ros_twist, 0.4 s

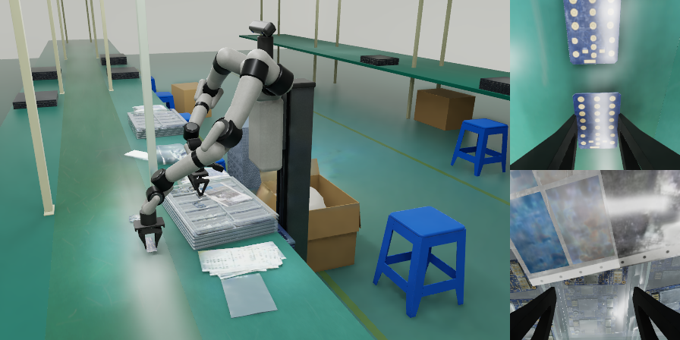R 281 -111 100, 0 0 -100, -7 100 0, 65. L 516 158 26, 0 1 -100, -100 -1 0, 33. Base. Camera 647 1681 853, -30 -89 -34, -95 32 0

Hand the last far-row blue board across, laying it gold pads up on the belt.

right_twist: {linear: {x: 0.002, y: 0.001, z: 0.000}, angular: {x: 0.00, y: -0.01, z: 0.01}}
right_gripper: {position: 0.065}
left_twist: {linear: {x: 0.001, y: -0.008, z: -0.001}, angular: {x: -0.01, y: 0.00, z: -0.01}}
left_gripper: {position: 0.029}
cmd_vel: {linear: {x: 0.000, y: 0.000}, angular: {z: 0.000}}
